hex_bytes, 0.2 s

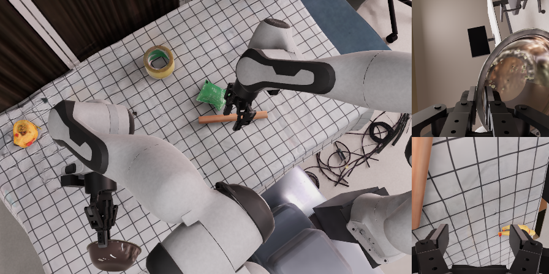R 81 1046 299, -29 80 -52, 39 -40 -83, 60. L -239 866 -45, 12 3 -99, 19 98 5, 8. Camera 1184, 0 97 23, 100 0 0

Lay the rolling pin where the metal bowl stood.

84D78C80F9048E48744A68DF78387083F8E96ECFF7
